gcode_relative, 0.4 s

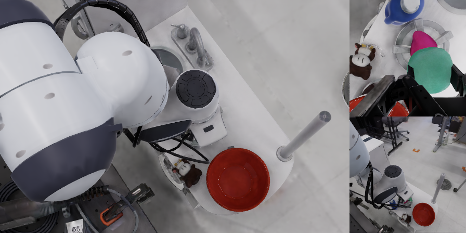R 569 -9 137, 10 7 -99, 79 60 12, 50. Camera 373 -220 1232, 13 21 -97, 85 -53 0

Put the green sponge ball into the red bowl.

G91 G1 X1.8 Y-46.5 Z5.6 A-1.0 B0.3 C-7.9 S10.6
